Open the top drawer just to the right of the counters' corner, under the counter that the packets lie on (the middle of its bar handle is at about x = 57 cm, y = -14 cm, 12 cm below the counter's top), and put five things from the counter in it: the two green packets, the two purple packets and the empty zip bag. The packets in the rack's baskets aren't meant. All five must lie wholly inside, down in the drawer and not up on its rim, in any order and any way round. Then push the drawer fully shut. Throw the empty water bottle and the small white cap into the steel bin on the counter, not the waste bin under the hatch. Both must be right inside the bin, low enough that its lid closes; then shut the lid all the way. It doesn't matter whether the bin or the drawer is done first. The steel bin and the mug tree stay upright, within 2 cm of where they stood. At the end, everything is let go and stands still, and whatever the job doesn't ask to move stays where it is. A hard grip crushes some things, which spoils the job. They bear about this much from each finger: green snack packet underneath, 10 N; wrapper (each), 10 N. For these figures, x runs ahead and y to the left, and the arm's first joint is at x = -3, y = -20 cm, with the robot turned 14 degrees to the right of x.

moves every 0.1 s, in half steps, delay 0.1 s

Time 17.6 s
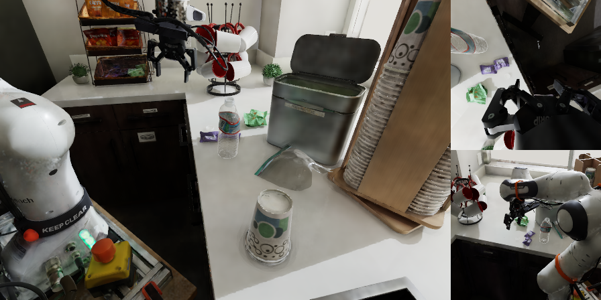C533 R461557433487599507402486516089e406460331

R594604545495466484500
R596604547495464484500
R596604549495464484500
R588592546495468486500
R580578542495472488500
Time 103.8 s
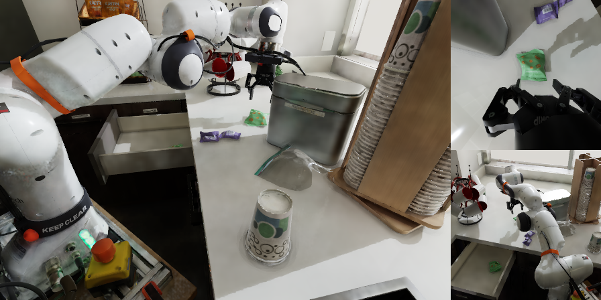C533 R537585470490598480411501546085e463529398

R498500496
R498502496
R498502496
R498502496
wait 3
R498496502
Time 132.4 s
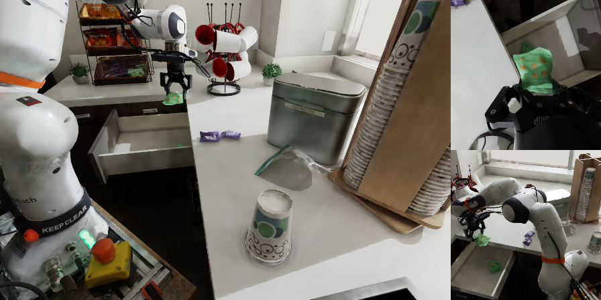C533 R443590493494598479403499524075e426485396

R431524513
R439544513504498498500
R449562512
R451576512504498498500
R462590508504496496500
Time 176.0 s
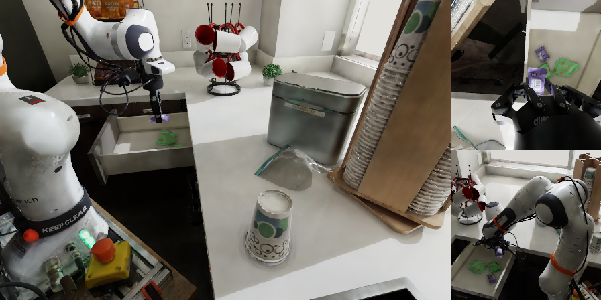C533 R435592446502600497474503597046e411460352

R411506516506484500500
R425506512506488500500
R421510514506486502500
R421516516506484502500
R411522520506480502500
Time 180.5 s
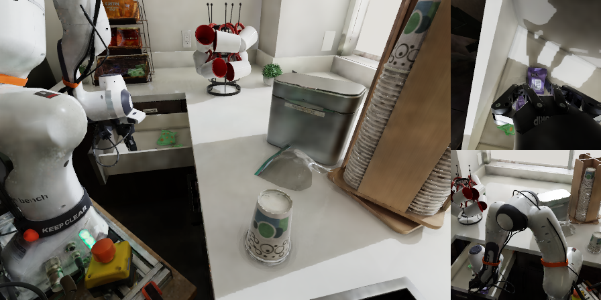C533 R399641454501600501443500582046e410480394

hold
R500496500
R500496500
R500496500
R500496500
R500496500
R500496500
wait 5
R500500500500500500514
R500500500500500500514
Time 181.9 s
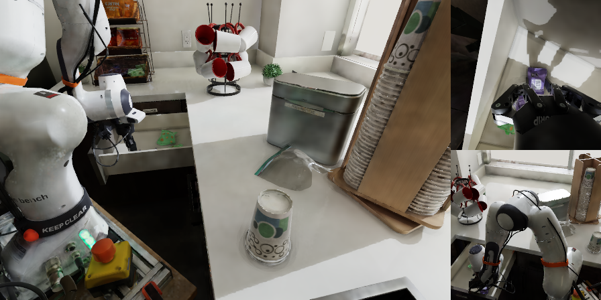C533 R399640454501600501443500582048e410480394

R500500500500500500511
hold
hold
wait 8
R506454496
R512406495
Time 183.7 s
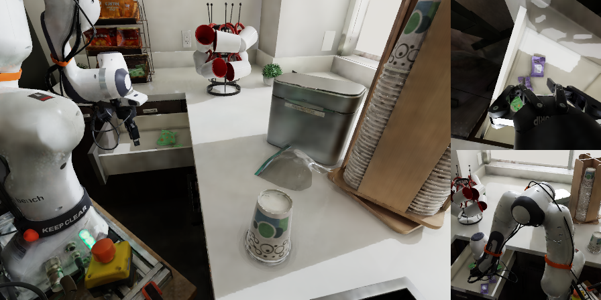C533 R409618450502600502444500583060e412467373

R616412417500494500500
R616420419500494500500
R618424422500494500500
R622428422
R624432424500494502500
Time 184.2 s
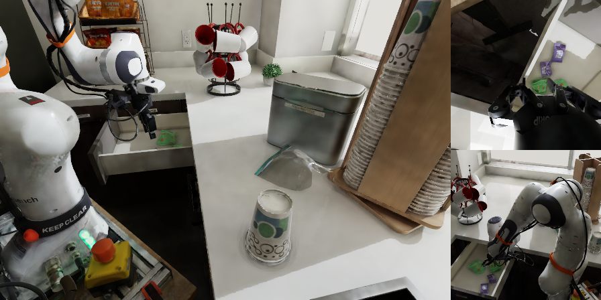C533 R435603435504600502442501582060e410460351

R624440424502494502500
R626446426502494502500
R626452426502494502500
R628456426500494500500
R632462426500492500500
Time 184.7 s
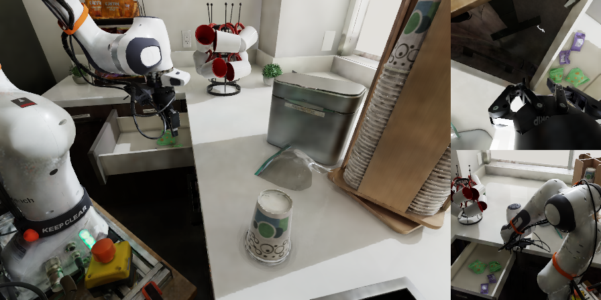C533 R457594423504600503442499581060e409459339

R636466424500492498500
R640470427498492498500
R646470427498492498500
R648472429498492498500
R652474429498492498500
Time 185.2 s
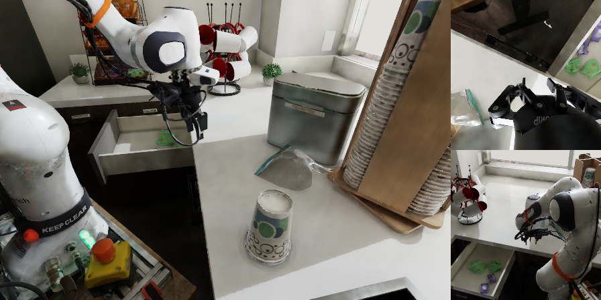C533 R483588408505600506440498580060e411459334

R654476429496492500500
R656480429494492500500
R657484431494492500500
R659486432494492500500
R659488434496492500500
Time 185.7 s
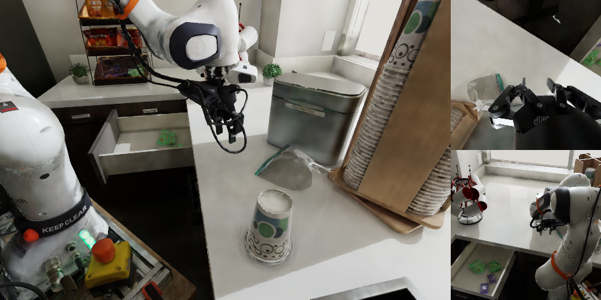C533 R506584395507600506439499579060e415459336

R659488434496492502500
R659488436496492502500
R659488436496492502500
R645490445498492502500
R628494454498494502500
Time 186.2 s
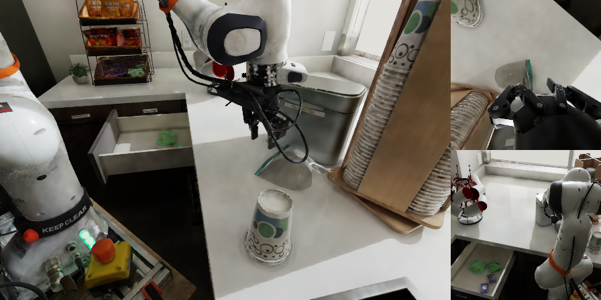C533 R531580381508599507437500578060e425461343

R604498467498494502500
R583502478498494504500
R563504487498494504500
R550504492498494504500
R538504498
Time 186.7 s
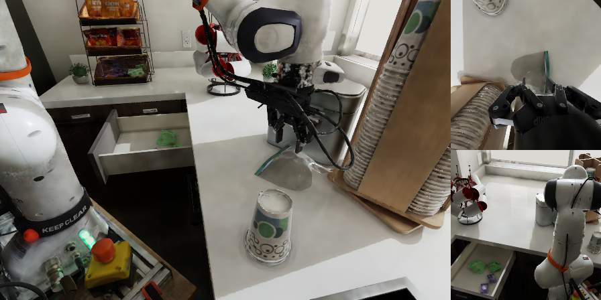C533 R543578375507600505437501577060e432463348

R528506499
R524506501
R520506501
R520504501
R520504501
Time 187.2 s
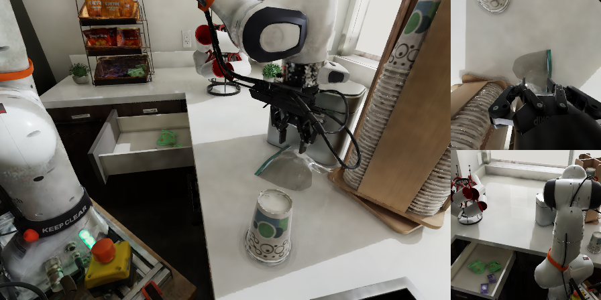C533 R544579375507600505436501577060e434464350

R518504501
R514506503
R506504504
R502502504
R498498504
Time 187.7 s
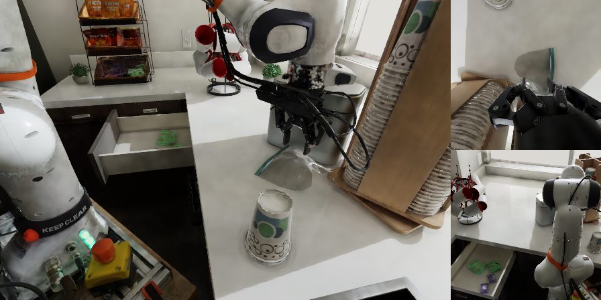C533 R547580375506600505435500576060e436465351

R496496502
R496496500
R496496500
R496496500
R496496500
R496496500
R496496500
R496498500
R496498500
R496500500
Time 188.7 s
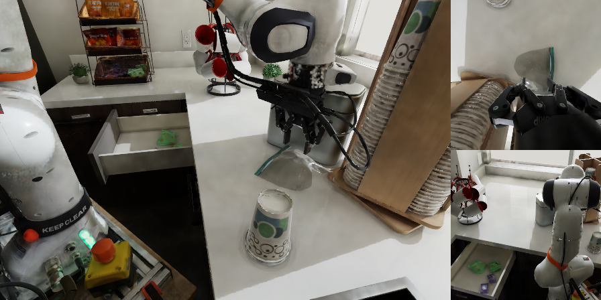C533 R547579375506600505435500576060e436465351

R496502500
R496502500
R496502500
R496502500
hold
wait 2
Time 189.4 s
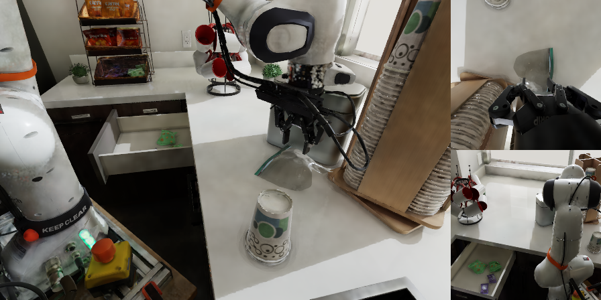C533 R547579375506600505435500576060e436465351

hold
hold
R506526502500502498485
R508548502500502498485
R510562502500504498489
R516566503
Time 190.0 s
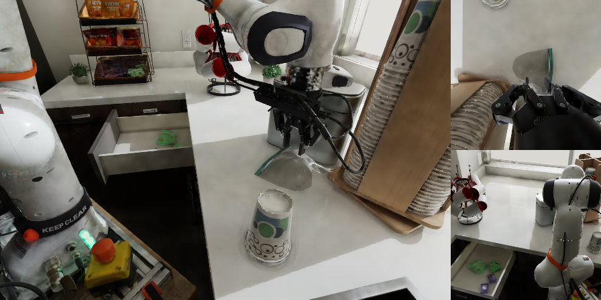C533 R545582376505600506436499577044e437465352

R520558501
R520550501
R520542501
R520536499
R518532499
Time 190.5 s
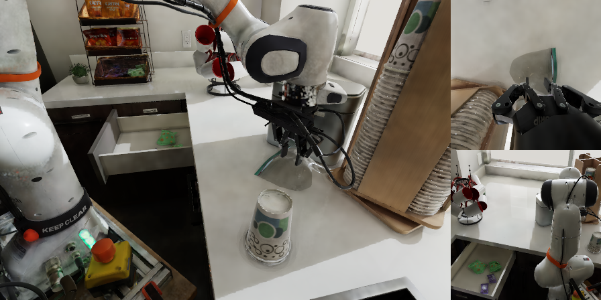C533 R546590376505600506437499578045e440467355

R518532499
R518532499
R518532501
R518526499
R516520499
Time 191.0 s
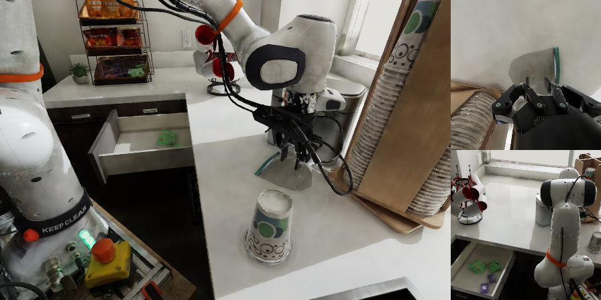C533 R546594376505600506437499578045e441468356

R516514499
R516510499
R516510499
R516510499
R514510499
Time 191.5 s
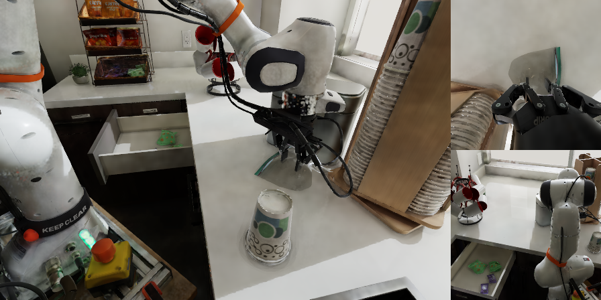C533 R547594376506600506437499577045e442469357

R510508500
R508504502
R508500502
R506498502
R504496500
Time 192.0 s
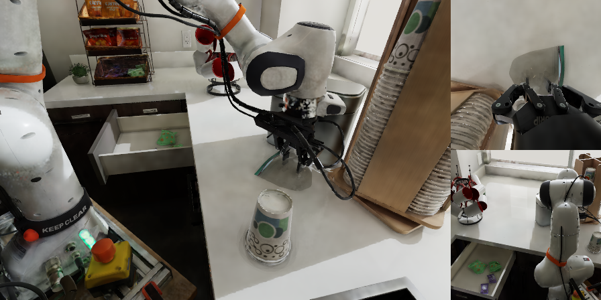C533 R548596376507600506436500577045e443469357

hold
hold
hold
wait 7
R496500500500500502460
R498500500500500500460
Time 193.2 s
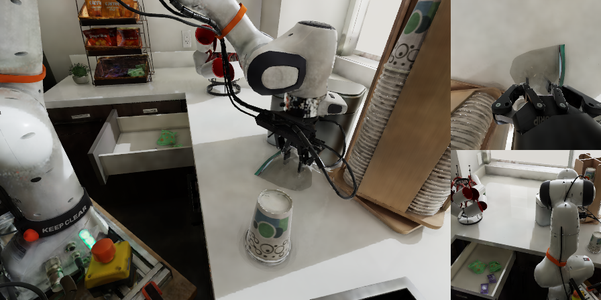C533 R548596376506600506436500577042e443470358

R500500500500500500460
R500500500500500500469
R500500500500500500480
R500500500500500500488
R500500500500500500491
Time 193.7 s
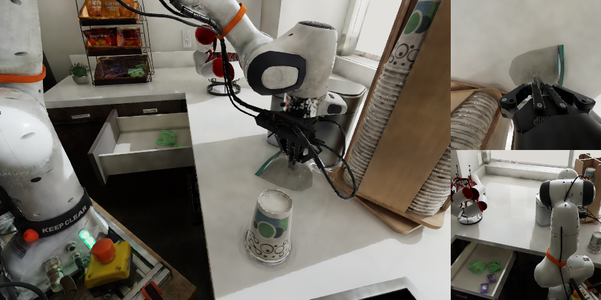C533 R548596376506600505436500577008e443469357

R500500500500500500493
R500500500500500500493
R500500500500500500493
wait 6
R496480498
R492460498
R480426491
R467396482
R467410482
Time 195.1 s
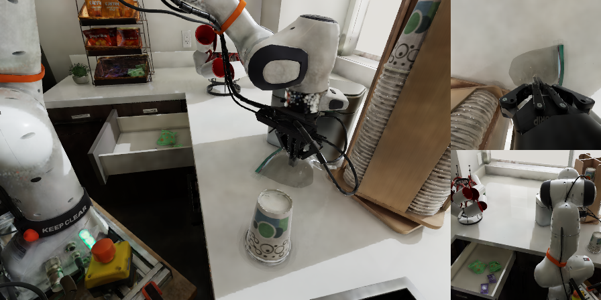C533 R547587376506600506435499576007e440468355

R471438487
R474472493
R478496495
R482506495
R484504495
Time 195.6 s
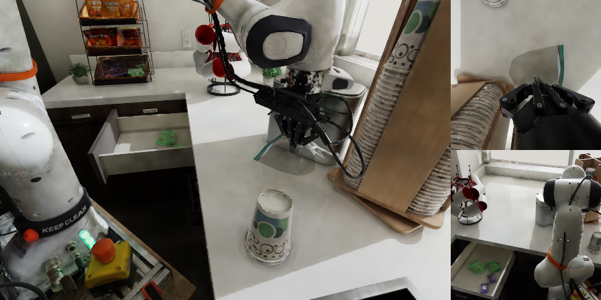C533 R545582375506600507435499576007e436465350

R488500495
R494496498
R498494498
R502496498
hold
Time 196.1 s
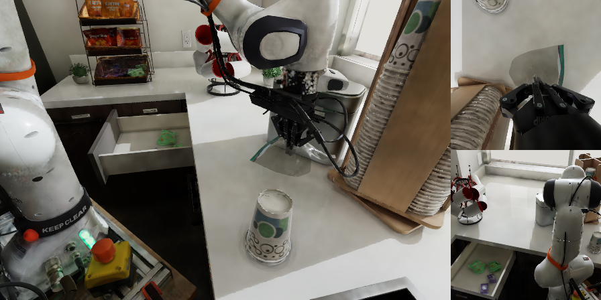C533 R544581374506600505436499577007e435464350

hold
R504502500
hold
hold
hold
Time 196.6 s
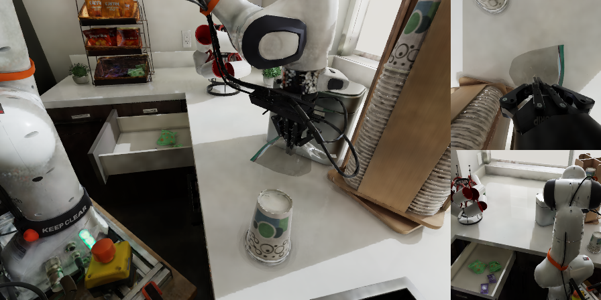C533 R544581374506600506436500577007e434464349

R475502517
R449504530500502500493
R424504542
R432500537
R426496539502506500493
R422496538502508500493
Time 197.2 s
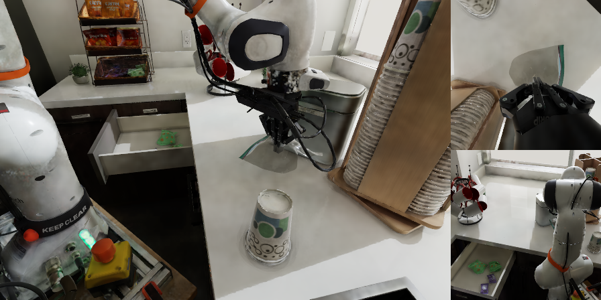C533 R535583380506600504437501578007e429462347

R414496542502512500493
R430496535504508498493
R428496535504508498493
R424496534502508498493
R416498540502510500493
